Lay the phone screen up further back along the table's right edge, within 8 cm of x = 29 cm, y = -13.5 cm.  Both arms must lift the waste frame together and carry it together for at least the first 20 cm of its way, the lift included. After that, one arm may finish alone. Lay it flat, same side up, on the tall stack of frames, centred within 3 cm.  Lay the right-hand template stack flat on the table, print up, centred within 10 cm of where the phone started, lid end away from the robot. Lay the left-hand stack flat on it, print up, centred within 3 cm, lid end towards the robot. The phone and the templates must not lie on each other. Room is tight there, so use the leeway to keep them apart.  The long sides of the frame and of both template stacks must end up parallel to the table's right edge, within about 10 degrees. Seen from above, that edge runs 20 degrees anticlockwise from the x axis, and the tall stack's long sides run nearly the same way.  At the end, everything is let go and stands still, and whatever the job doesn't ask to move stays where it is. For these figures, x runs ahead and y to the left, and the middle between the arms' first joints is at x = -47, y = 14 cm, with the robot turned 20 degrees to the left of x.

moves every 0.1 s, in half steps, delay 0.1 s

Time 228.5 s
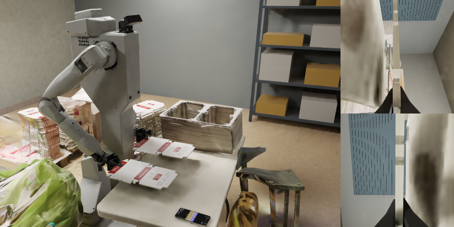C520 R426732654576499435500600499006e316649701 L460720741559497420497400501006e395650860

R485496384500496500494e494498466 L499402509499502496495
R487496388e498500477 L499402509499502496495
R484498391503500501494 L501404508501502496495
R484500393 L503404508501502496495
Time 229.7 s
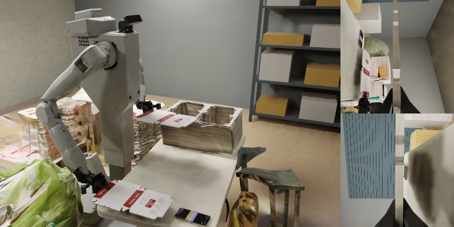C520 R420732599578503437496600500006e321654686 L471673746539495408496400504006e426621887

R510530498506500506494e517516511 L570452540507556502495e671384531
R509522488504502505494e519518512 L572462546505558502495e654390521
R503508486504504505514 L572474551504558501495e634404511
R502504495506502506507 L574488556506554500495e608422503
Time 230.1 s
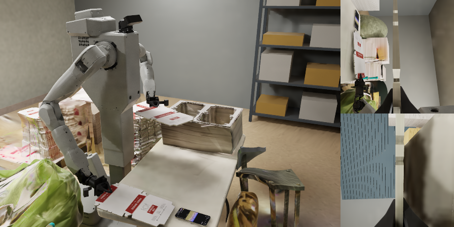C520 R423737600578509438491600503007e323656687 L477668751513496401498400504006e445610891

R498506494514502514508 L576496556508548499495e578446499
R495514491520502525500 L570500547508536497495
R493514492521502529506e484486508 L553502536504528499495
R491520493524502530505e490490512 L543502536501530502495
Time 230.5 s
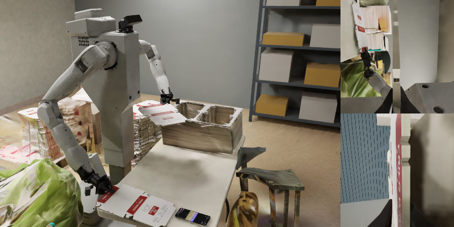C520 R424738599575526440477596513018e321654687 L487668761480500402499400501006e457603890

R481518507522502524505 L551502535503530501495
R474518529523500522500 L560498531500528500495
R457516533516502513500e479480537 L556494524500522500495
R443516536507502508500e485484552 L550492520498518501495e527524482
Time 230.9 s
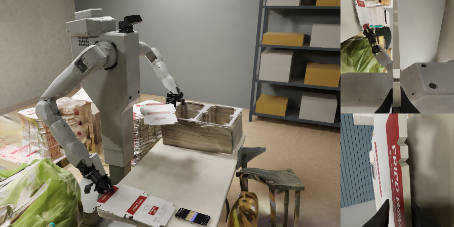C520 R422739601572541444465591522022e318651690 L494669768458502409499400498006e459608888

R448516534506504504500 L537492514498512501495e529506487
R459522538508502504500 L534490511498510501495
R475514520 L532490507
R485512505504500505500e504502516 L527486499e512492498
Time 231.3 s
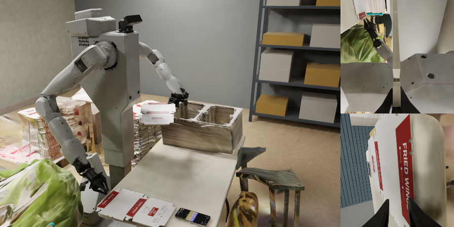C520 R414740606571541443466591523022e316649697 L497669771450503414499400497006e462611886

R490512502504500505500e505504513 L514490497497494503495e509490501
R491514503506504504500 L513490500
R491518510508502504500 L517488500
R490518508508502504500 L515490501
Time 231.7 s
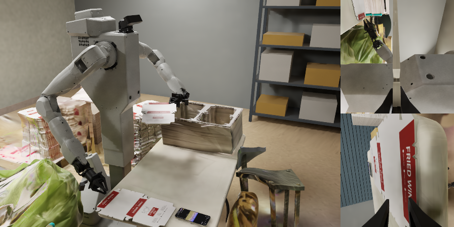C520 R414739606571541443465591523022e316649698 L498669770451501413499400499006e463611886

R492512501 L506496500
R494506500 L504500501
R496504501 L504500501
hold
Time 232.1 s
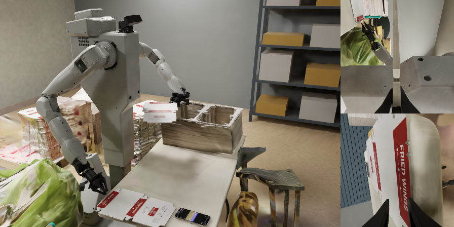C520 R414740606570543443465590524022e316650698 L498668770452501412500400499006e463611886

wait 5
R500508500
R502514499
R507512495
R516504492e525522516
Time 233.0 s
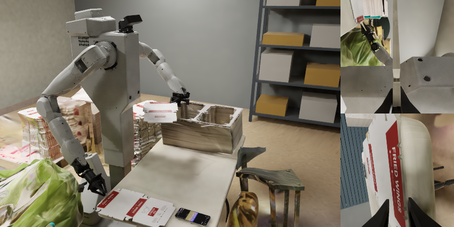C520 R413743606569544443464590526022e317651699 L499668770452501412500400499006e463611886

R517500488e527524522
R517498488
R517502494
R513498489
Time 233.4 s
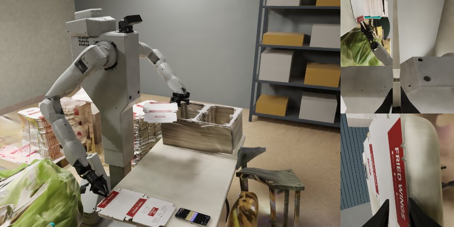C520 R416743604570543443465590526022e321654701 L499668770452501412500400499006e463611886

R507500491e514512510
R506496494e512510510
R506498498
R504500501
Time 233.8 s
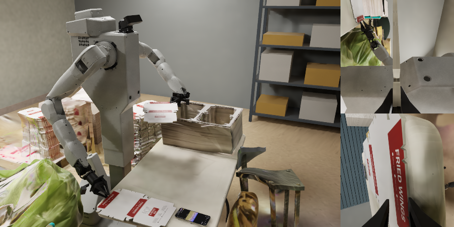C520 R417743603570544444464590526022e323655702 L499668770452501412500400499006e463611886

hold
R503498497
R502498499
R502498499
R505498496
R506498494
R510498492
R509498490e519514512
